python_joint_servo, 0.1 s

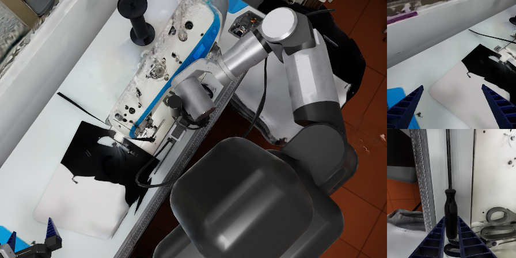R joints -74 -53 88 -112 -69 65 -114, 294 -134 41, -3 10 -99, 97 25 0, 22. L joints 22 41 40 -116 86 64 127, 339 414 202, 74 -33 -58, -37 -93 5, 103. Camera 137 -3 1114, 11 -10 -99, -68 -74 0
right.servo_j([-1.286, -0.933, 1.531, -1.952, -1.201, 1.132, -1.994])
right.gripper.move(0.022)
left.servo_j([0.376, 0.711, 0.696, -2.024, 1.507, 1.124, 2.221])
left.gripper.move(0.103)

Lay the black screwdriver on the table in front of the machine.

right.servo_j([-1.284, -0.938, 1.532, -1.954, -1.198, 1.125, -1.997])
right.gripper.move(0.000)
